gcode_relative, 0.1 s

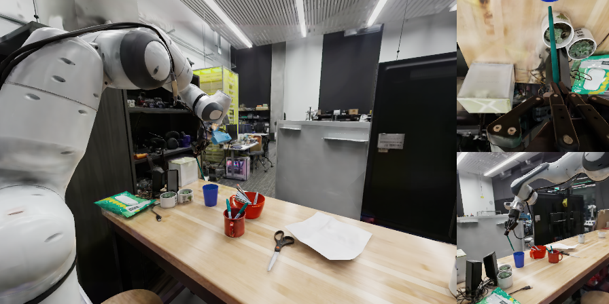R 637 236 252, -4 52 -85, -100 -8 -1, 5. Camera -35 -407 447, 82 54 -19, 55 -84 -1

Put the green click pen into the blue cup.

G91 G1 X-0.3 Y-0.2 Z-0.4 A0.0 B0.0 C0.0 S0.0
